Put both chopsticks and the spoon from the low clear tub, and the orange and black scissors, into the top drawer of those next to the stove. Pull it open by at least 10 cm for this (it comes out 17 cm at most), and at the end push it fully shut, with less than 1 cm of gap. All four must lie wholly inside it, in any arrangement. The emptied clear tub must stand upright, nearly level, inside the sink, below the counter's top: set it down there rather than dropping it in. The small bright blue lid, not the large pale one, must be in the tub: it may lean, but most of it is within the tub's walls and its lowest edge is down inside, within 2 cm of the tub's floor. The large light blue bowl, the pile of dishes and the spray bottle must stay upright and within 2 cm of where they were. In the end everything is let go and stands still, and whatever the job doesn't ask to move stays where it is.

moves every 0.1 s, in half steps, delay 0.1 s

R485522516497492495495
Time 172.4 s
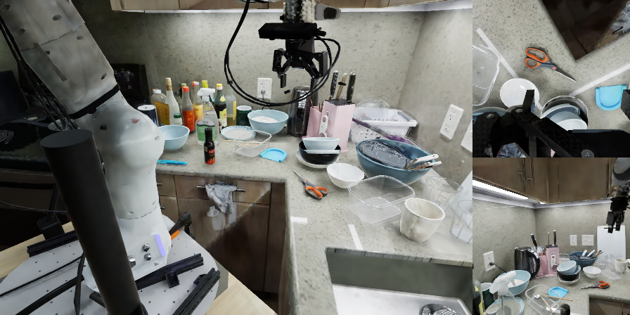C528 R544543432507599507423501564089e435468366

R471542529491482492495
R458560543488474488500
R464550532490478490500
R462550532490476488495
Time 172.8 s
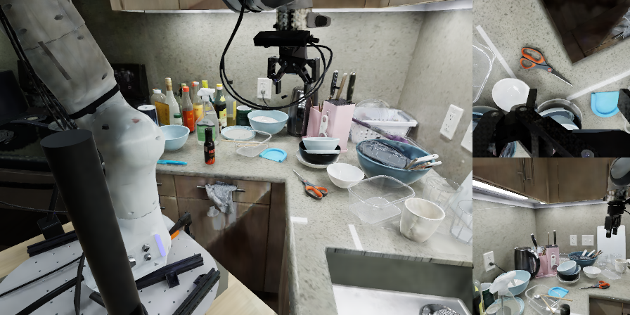C528 R540549437509600504419505558084e435467367

R461550528490476486495
R454556533489472484500
R461542526492478486500
R457544525493478484494
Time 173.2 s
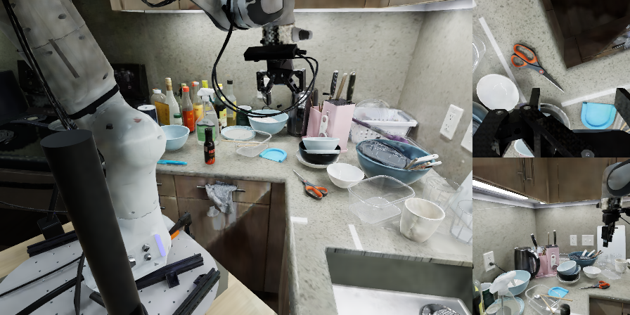C528 R534558443513599500413512547078e435467368

R455544527493476484494
R446552529491474482500
R455538523495480485500
R453540522495480485495
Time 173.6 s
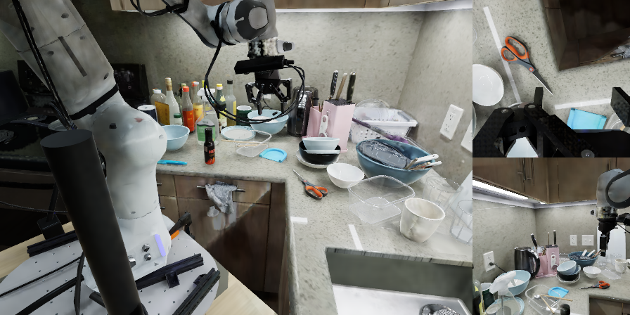C528 R528566448519598497408518535072e434467368

R451542524495478483495
R444548529493474481500
R453536522495480485500
R451538522497480485495
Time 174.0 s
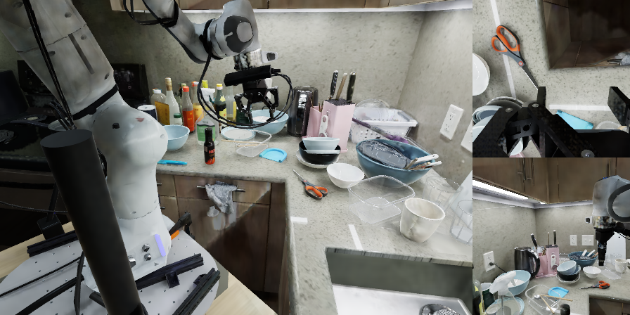C528 R521574453525597496406525523067e433467369

R451540524497478485495
R444548529495474483500
R453538522497480485500
R451542524497478485494
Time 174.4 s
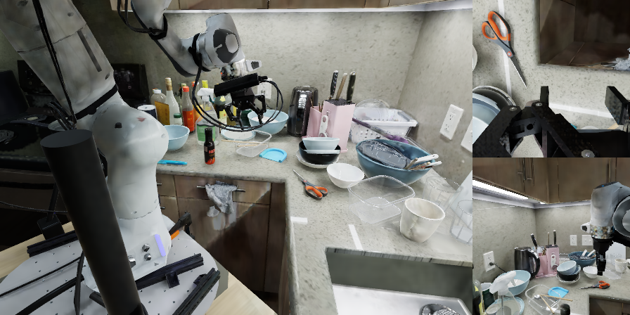C528 R513580457532595496406532511062e432467370

R449544526497476485494
R442552530497474485500
R453542524498480489500
R449542526498478489495
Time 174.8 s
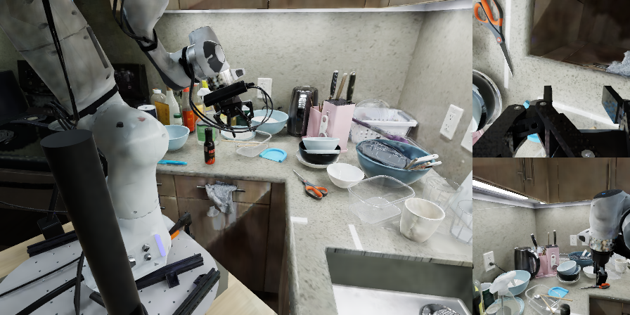C528 R505587460538592498408538498056e431467372

R445542527498476487495
R434548531498472486500
R447538523500480490500
R446538521502478490495
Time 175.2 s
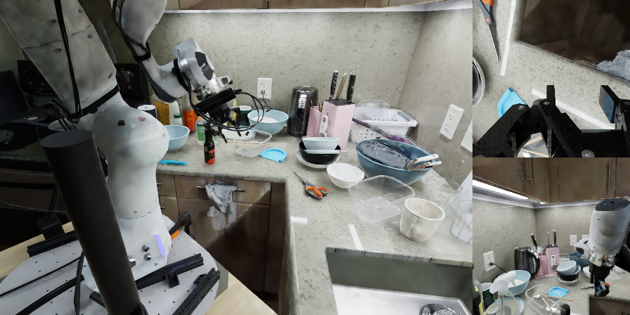C528 R496594464543590502411543486051e431467375

R443536523502476490495
R433542525502472488500
R423544525502468488494
R419544522502468490494
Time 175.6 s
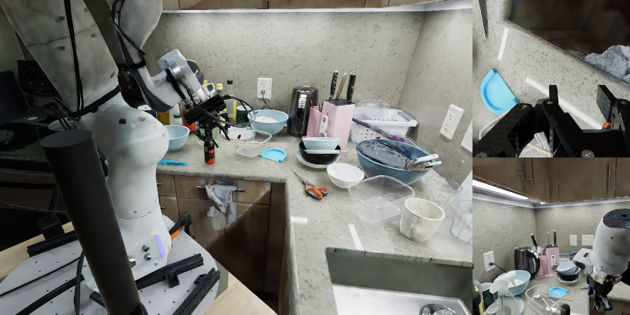C528 R486599468547588508416548474045e431467378

R421542521502468490500
R420536518503468492495
R418534518505466493495
R418530516505468495500
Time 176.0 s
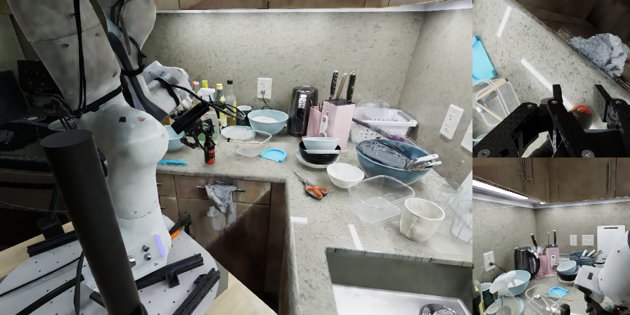C528 R473605471550585517425552459036e430468381

R417528512507468497500
R415526511507466497500
R415524510507468497500
R413522507506468499500
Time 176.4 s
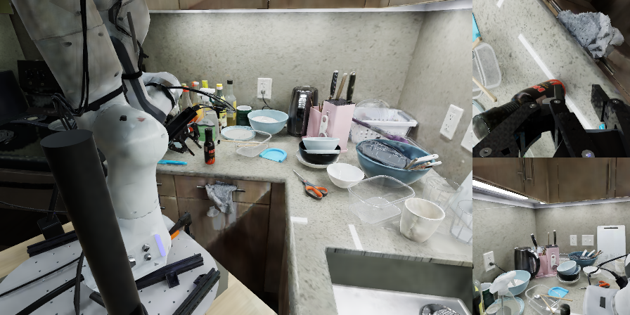C528 R460610472548583528435555448034e429468383

R410522507506466499500
R410520507508466499500
R406520506508466501500
R402518505508466501500
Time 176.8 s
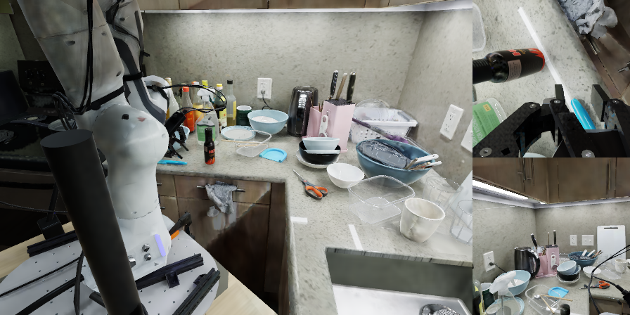C528 R447613473543582538446557439034e428468385

R407516508508468503500
R405516510510466504500
R403518511510466504500
R413516511510470504500
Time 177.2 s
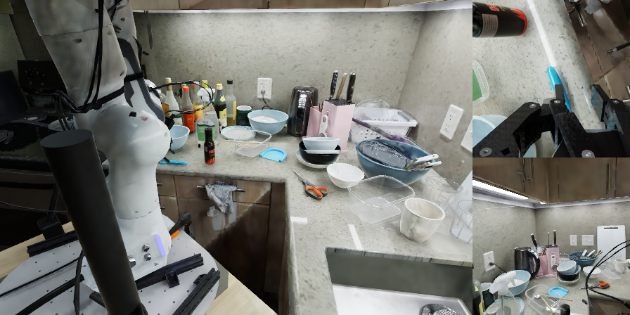C528 R434616472535581547457559431034e428468387

R410520513510470504500
R408524512510468504500
R419522512508472503500
R413528511508472503500
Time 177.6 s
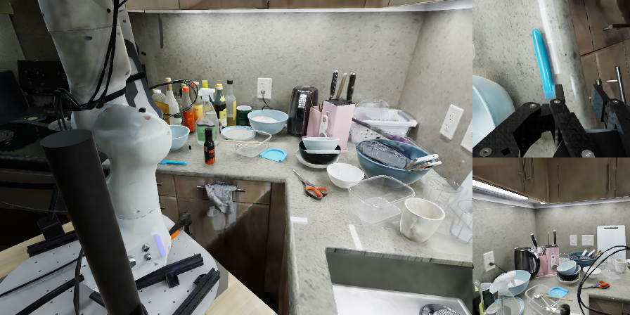C528 R422619471526580555468560427034e430469391

R409532510507470505500
R421528511507474505500
R423534509507476507500
R432536508505478505500
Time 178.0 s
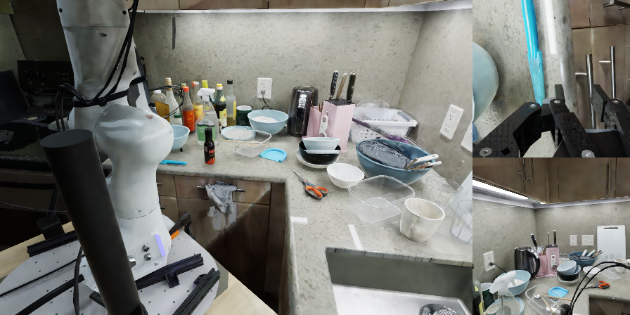C528 R412623470518579559478562425034e433470397

R436536507505480505500
R446528507503484507500
R452526508503488507500
R459522511503490505500
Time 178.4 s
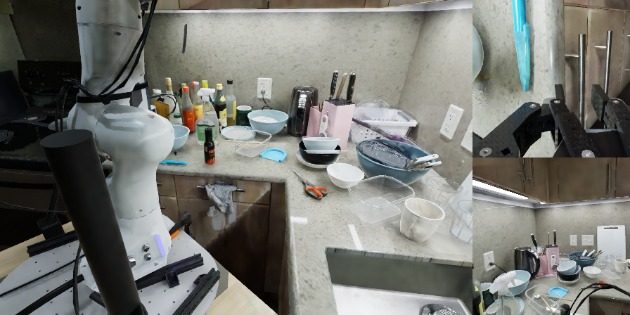C528 R404628470510578562485563423034e437473407

R463518512505490505500
R468518511503490505500e508518538
R472516509503492505500
R476514512504494503500
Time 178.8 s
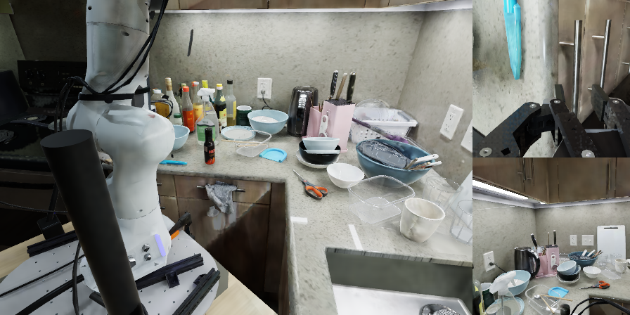C528 R400631469506578562488563423034e440476413

R478512512504494503500
R480512511504494503500
R486508512
R490506512
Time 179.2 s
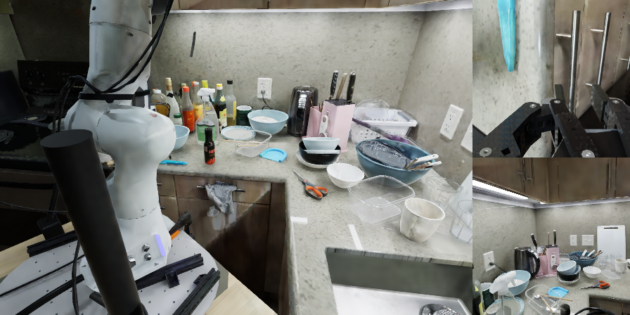C528 R397633469504578563491563423034e440477415

R494502513
R494500513
R496500513
R496498513
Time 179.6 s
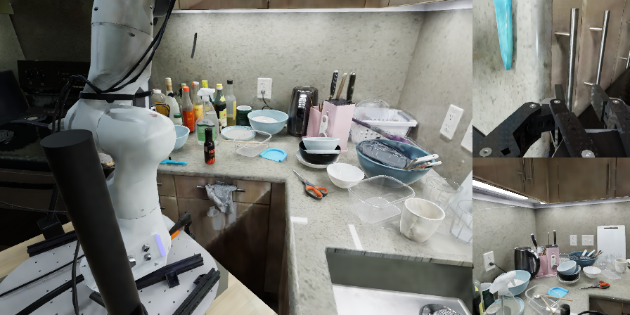C528 R397634469503578562491563422034e440478417

R496500511
R497500508
hold
hold
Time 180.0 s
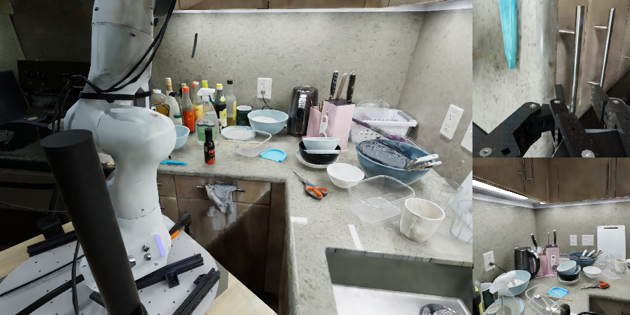C528 R396633471503577564491564423034e440479417

hold
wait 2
R480518500504498503500
R457538505507496505500
R438558503509494508495
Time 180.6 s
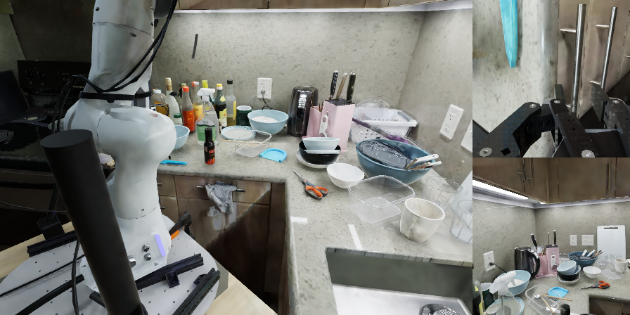C528 R395634471502576565491565425034e440480419

R426574503508492510495
R422584503507492509500
R424586505507492509500
R431584510507494505500
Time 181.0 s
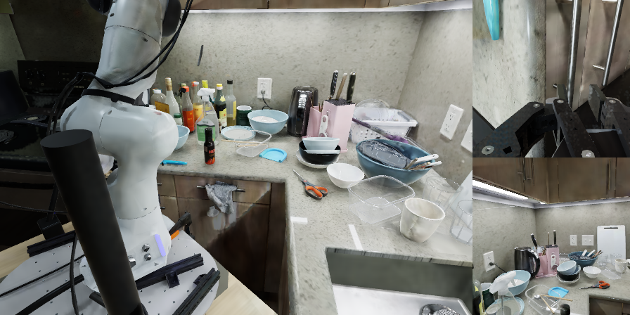C528 R385641472496571571492570429029e440490431

R440580518510496504500
R471558527511502496500
R498536534512506490500
R520514538513510486500
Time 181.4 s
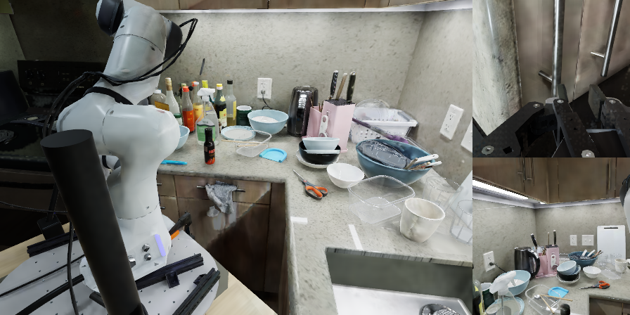C528 R378651475494566575492574433029e437503443

R528500535511508484500
R531494530509508483500
R524498525504508487500
R517502521502506490500
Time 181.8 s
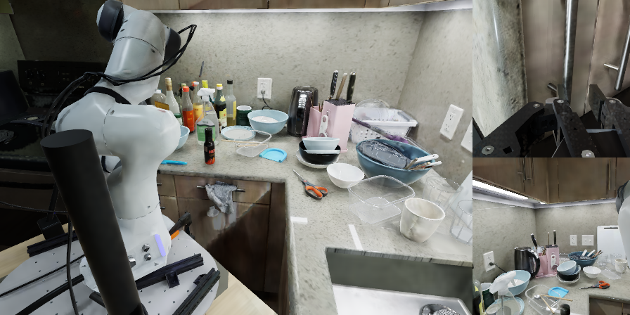C528 R381652480499561579492579439029e435506445

R511506520499506492500
R508508514499504492500e489504502
R506510511499506492500e487506504
R506510511499506494500
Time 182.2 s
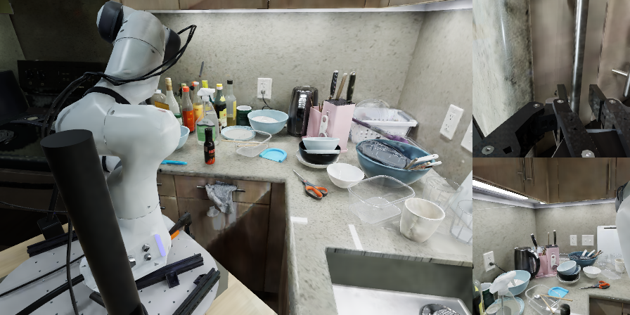C528 R382652483501560580492580440029e435507445

R504510513499506494500
R504508511499506494500
R507506507497504493500
R508504501497504493500
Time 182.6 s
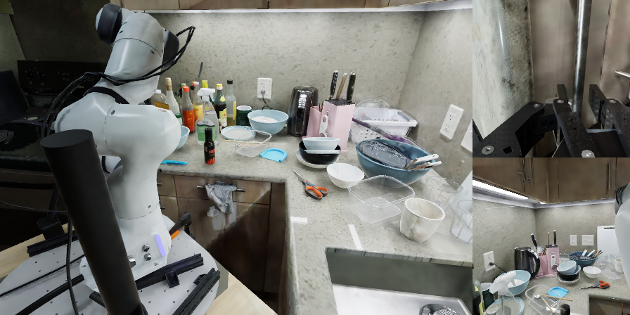C528 R381653485503559580491580441029e433508446

R508502499497504493500
R508502499497502493500
R506502499497502493500
R504500499
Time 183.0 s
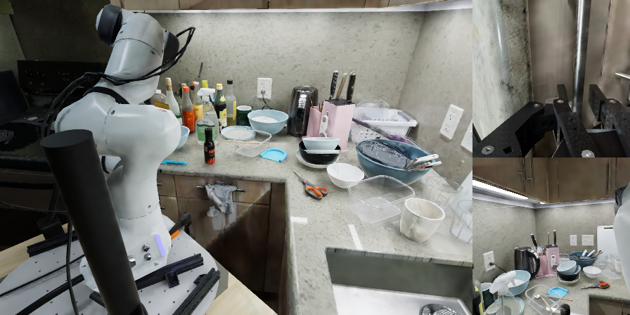C528 R382654485504560580491580441029e433509446

hold
hold
hold
hold
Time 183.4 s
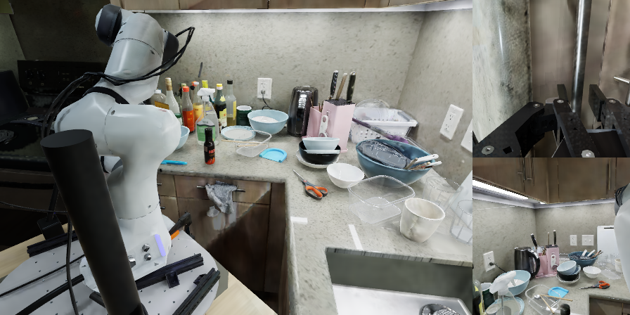C528 R383654485506560580493580440029e433509446

hold
R498498500500500502471
R498498500500500502471
R498500500500500502474
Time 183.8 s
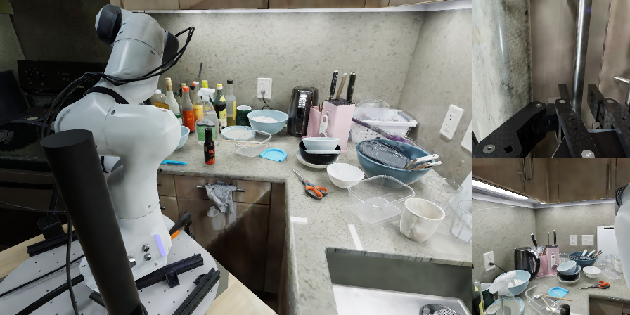C528 R382654485506560580493580440021e433509446

R500500500500500502484
R500498502500500502489
R500498502500500502489
R500498500500500502489
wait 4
R499498484486496508490
R496498467475490514490
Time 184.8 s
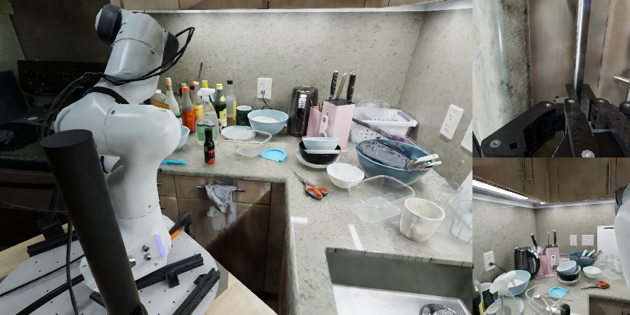C528 R382654485506561579493580440012e434508446

R493498450462486518490
R491498434456484521490
R490498417452484520490
R488498407452486520490
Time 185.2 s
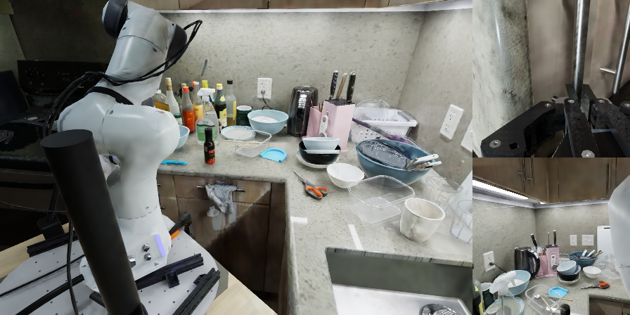C528 R382654483499571571489570429012e440504444

R487500398450488518490
R486500394451490516490
R485500386453492514490
R485500386457496511490
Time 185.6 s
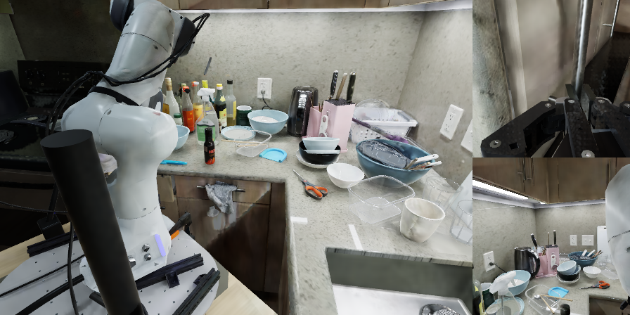C528 R381654472487586549488548413012e447500440

R486502394464498508490
R489502403473498503490
R489502413480500500490
R489502421486500500490
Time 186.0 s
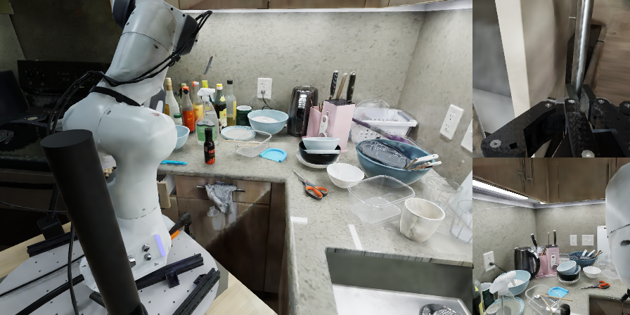C528 R379653462482592536487534407012e449499439

R492502430488500498490
R493502436490500498490
R492502440492500499490
R494502444492500499490
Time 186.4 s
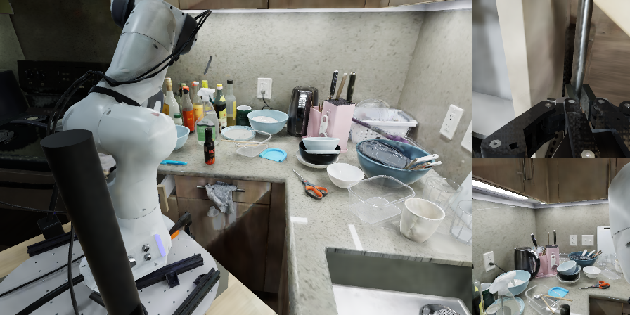C528 R378653456482593533487531406012e448498439

R493502446492500499490
R493502448492500499490
R494502454494500499490
R495502459
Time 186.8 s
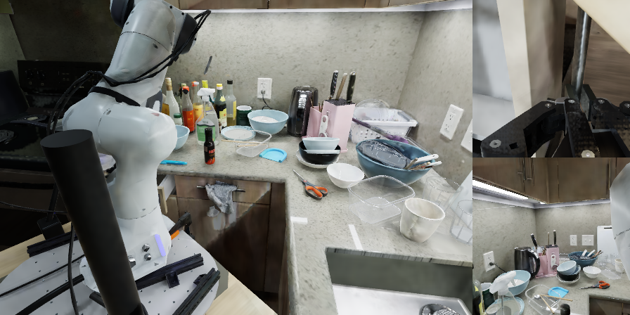C528 R378653454482593531488529405012e448498439

R496502463
R496502467
R496502467
R495502469
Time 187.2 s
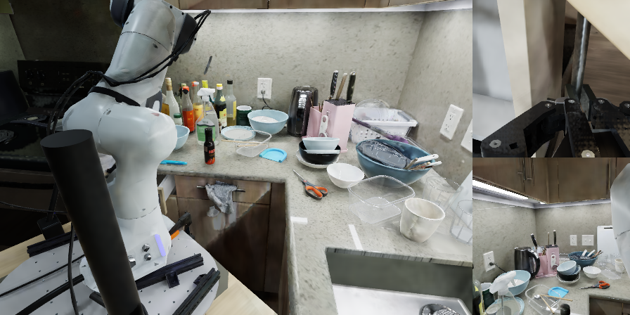C528 R378653452482594530488529405012e448498439

R497502471
R498502477
R498502487
hold
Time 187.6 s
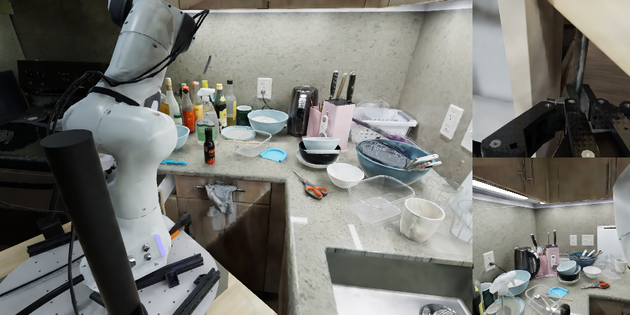C528 R377653448482594529488527404012e447497439

R501502504
R502502511
R502502511
R502502511
R502502511
R502502511
R502502511
R502502511
R502502511
R501502506502500498514
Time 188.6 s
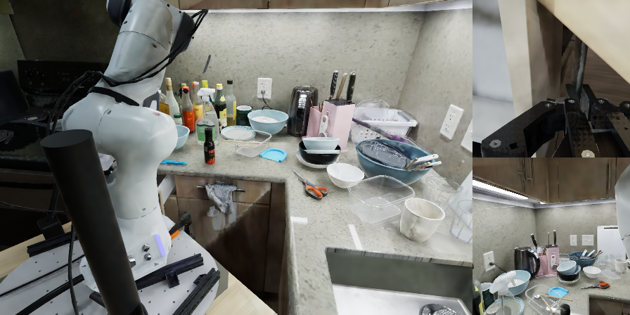C528 R377653447482594528488526404012e446497438

R500502500502500498509
R505478493502500498509
R512454488
R526430492501510504500
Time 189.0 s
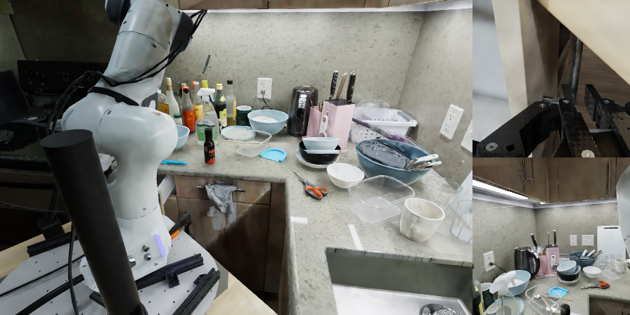C528 R376653446482594528488526404021e446497438

R538412494501518508500
R560408517501526506500
R579414538504530503500
R589424558505534497500
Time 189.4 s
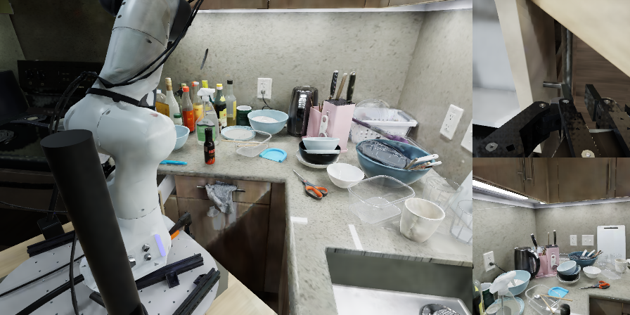C528 R377644444480594527479523405021e446489430

R590430566505536495500
R572446553505526495500
R567450556507526493500
R571452559506528491500
